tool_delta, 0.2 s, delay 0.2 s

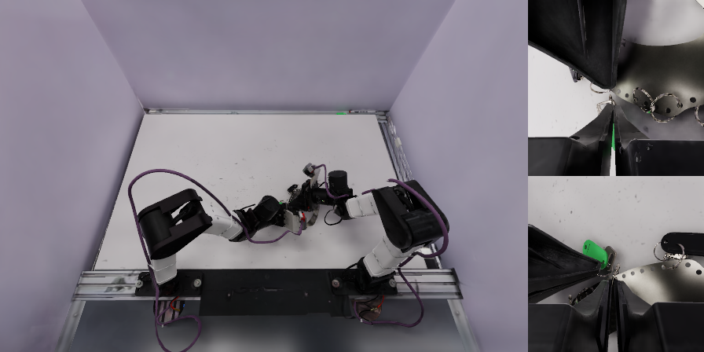R 109 823 384, -85 42 32, 51 50 70, 2. L 74 826 368, 70 53 48, 6 63 -77, 3. Camera 854, 0 86 52, 100 0 0

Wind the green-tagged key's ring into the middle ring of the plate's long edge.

R500500500500500500498 L502498503500499500497
